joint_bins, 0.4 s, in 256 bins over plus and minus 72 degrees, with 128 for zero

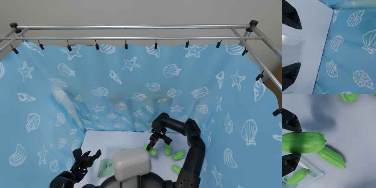R joints -85 -35 101 -83 84 -72 -17, 345 -118 105, -35 34 -87, -62 61 49, 49. L joints 60 43 40 -147 80 32 22, 337 318 202, 77 -16 -62, -1 -97 23, 79. Camera -47 -55 1313, 64 -2 -77, -6 -100 -3

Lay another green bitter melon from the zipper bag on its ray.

132 124 138 129 153 141 106 68 128 128 128 128 128 128 128 221
